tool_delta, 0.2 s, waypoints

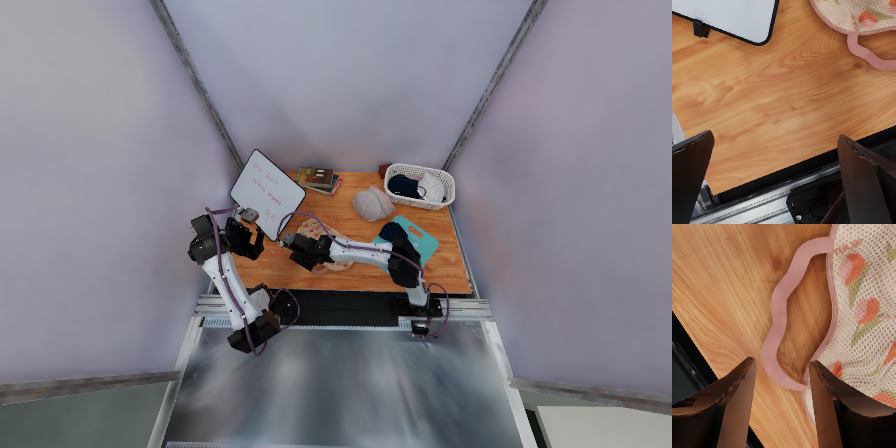R -122 854 338, -43 85 30, 45 -8 89, 40. L -312 713 351, 26 72 64, 90 7 -44, 84. Camera 967, -1 86 52, 100 1 0

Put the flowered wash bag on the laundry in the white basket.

R504500514487495508501 L518481489505512494501
